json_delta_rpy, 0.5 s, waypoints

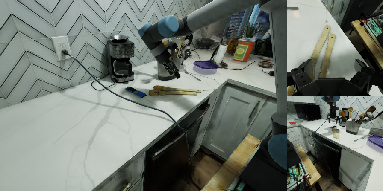R 537 2 129, -41 -45 -79, -88 44 20, 85. Camera 76 604 456, 65 -54 -54, -62 -78 3

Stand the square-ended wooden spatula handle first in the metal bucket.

{"arm": {"position": {"x": 33.4, "y": 26.2, "z": -68.2}, "rotation": {"roll": -13.6, "pitch": -6.2, "yaw": -7.3}}}
